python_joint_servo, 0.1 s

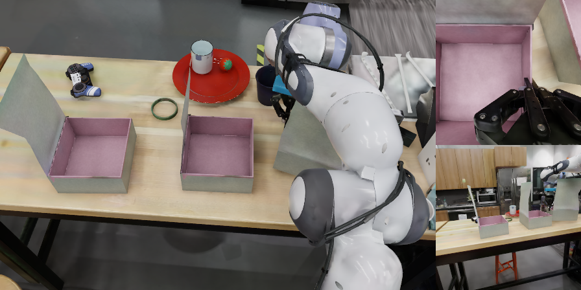R joints -40 32 23 -74 -3 85 20, 580 -222 87, -26 24 -93, 62 78 3, 5. Camera 5 175 941, 55 -19 -81, -32 -95 0
arm.servo_j([-0.699, 0.554, 0.393, -1.285, -0.047, 1.492, 0.341])
arm.gripper.move(0.005)

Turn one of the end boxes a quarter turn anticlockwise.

arm.servo_j([-0.694, 0.488, 0.418, -1.373, -0.126, 1.474, 0.167])
arm.gripper.move(0.000)
